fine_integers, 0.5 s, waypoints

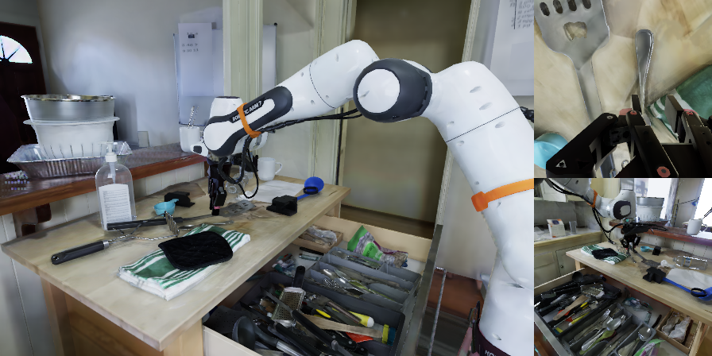R 760 32 61, 18 2 -98, -88 45 -16, 32. Camera 26 629 430, 63 -73 -28, -75 -66 1
76046,3157,6118,-15568,25291,-1187,3189

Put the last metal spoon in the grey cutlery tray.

78495,3810,4853,-15898,25342,-1193,3229
